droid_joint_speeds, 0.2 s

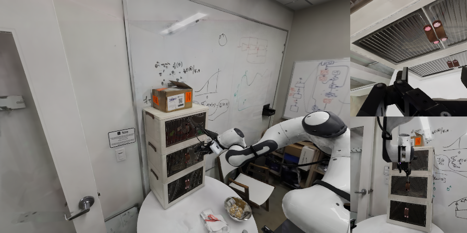R joints -77 52 63 -122 -69 176 -137, 680 -56 532, 66 34 -67, -2 -88 -47, 74. Camera -21 505 1105, 84 -44 -31, -47 -88 -2

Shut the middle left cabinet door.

[-0.17, -0.03, 0.17, -0.12, 0.07, -0.15, -0.06, 0.00]
